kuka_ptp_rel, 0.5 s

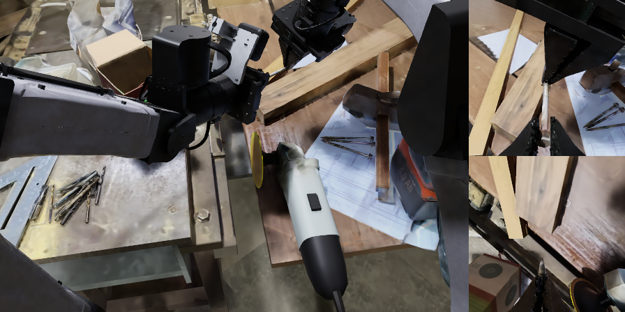R joints 21 132 133 -73 -11 63, 466 -10 159, 21 29 -93, -60 -72 -36, 4. L joints -21 88 41 27 12 4, 405 36 174, 78 -53 -33, -55 -83 0, 11. Camera -83 0 567, 63 12 -77, 11 -99 -6

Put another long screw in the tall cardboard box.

R: PTP_REL {A1 0.00, A2 -0.18, A3 -0.78, A4 0.59, A5 -0.01, A6 0.00}
R: GRIP(22.4)
L: GRIP(0.0)
